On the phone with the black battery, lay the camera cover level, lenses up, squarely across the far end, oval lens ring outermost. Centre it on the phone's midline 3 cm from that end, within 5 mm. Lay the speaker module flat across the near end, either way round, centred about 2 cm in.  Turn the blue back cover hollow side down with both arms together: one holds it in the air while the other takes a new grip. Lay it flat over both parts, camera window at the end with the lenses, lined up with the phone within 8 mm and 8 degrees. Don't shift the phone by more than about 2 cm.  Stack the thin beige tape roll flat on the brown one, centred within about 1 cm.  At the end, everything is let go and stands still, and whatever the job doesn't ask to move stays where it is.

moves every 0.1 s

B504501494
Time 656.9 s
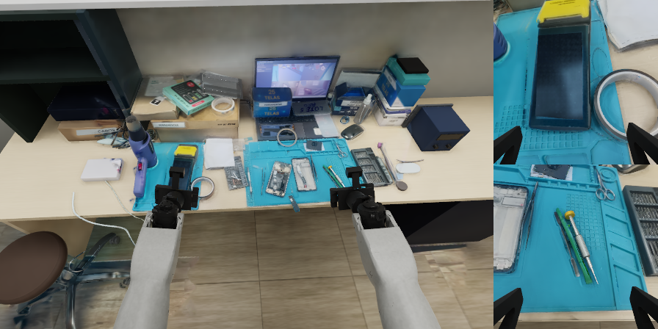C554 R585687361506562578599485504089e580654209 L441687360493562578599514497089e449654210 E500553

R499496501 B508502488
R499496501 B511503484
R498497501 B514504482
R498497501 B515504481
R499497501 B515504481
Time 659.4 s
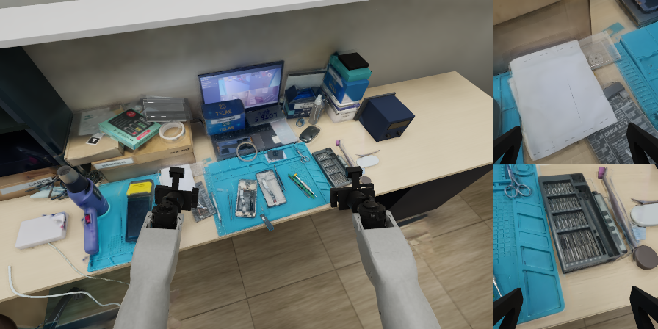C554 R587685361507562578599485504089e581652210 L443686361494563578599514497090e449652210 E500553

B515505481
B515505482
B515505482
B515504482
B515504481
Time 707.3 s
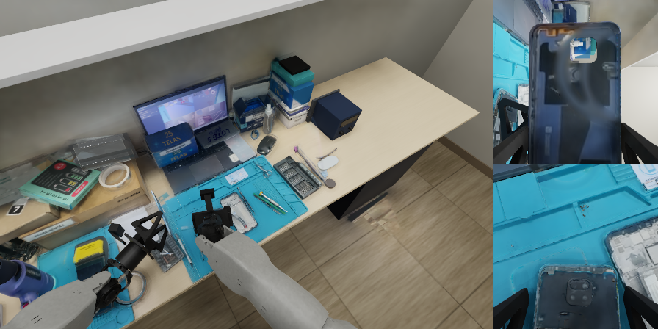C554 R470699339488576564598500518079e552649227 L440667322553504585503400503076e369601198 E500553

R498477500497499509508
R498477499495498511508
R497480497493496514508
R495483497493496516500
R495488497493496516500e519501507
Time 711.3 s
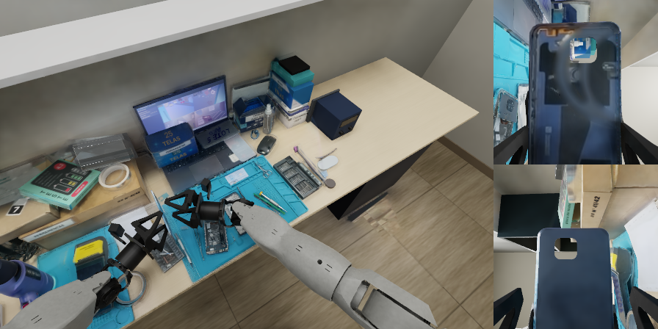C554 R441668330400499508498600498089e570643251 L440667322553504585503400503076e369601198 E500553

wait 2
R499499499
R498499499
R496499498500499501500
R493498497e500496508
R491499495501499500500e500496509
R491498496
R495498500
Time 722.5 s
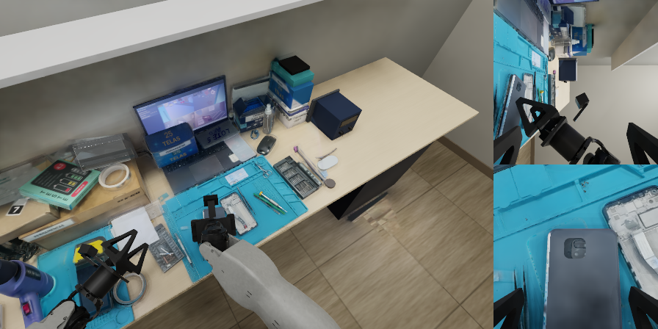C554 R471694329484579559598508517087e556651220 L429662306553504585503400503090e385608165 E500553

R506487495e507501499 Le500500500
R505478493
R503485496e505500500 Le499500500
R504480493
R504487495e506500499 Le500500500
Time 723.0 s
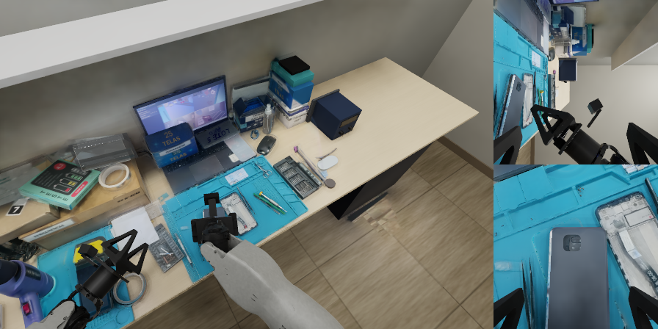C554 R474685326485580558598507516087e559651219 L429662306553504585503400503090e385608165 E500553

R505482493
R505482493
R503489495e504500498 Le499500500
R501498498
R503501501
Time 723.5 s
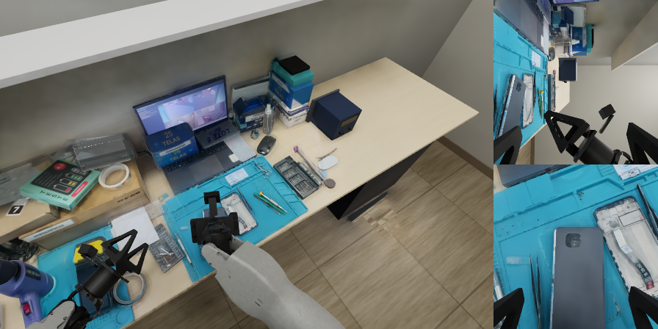C554 R475680324484580558598507517087e560652217 L429662306553504585503400503090e385608165 E500553

R502501501
hold
hold
hold
hold
hold
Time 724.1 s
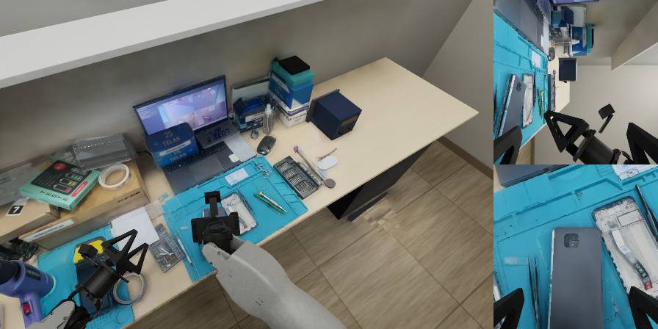C554 R475680324484580558598507517087e561652218 L429662306553504585503400503090e385608165 E500553

hold
hold
hold
hold
hold
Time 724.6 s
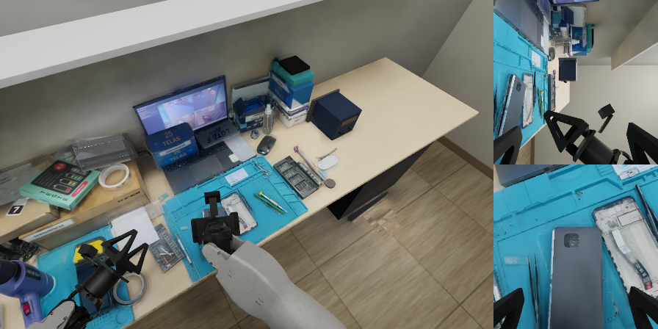C554 R475680324484580558598507517087e561652218 L429662306553504585503400503090e385608165 E500553

hold
hold
hold
hold
hold
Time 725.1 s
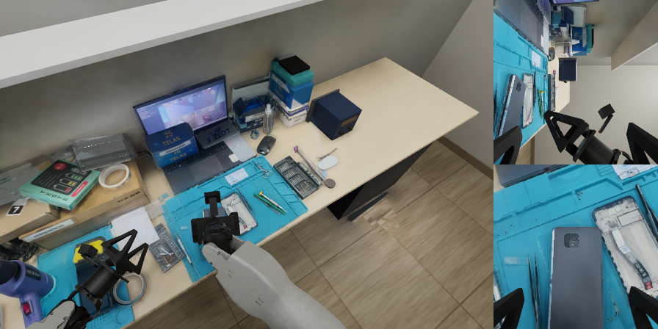C554 R475680324484580558598507517087e561652218 L429662306553504585503400503090e385608165 E500553

done
